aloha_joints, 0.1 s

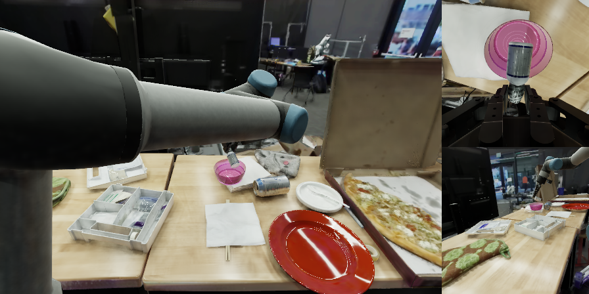R joints -206 -74 88 -111 -63 -254, 668 -50 157, 30 36 -88, -77 64 0, 23. Camera 15 -242 518, 83 29 -47, 34 -94 3
[-3.592, -1.295, 1.541, -1.945, -1.100, -4.434, 0.27]

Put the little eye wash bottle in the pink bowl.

[-3.592, -1.252, 1.630, -2.077, -1.100, -4.434, 0.00]
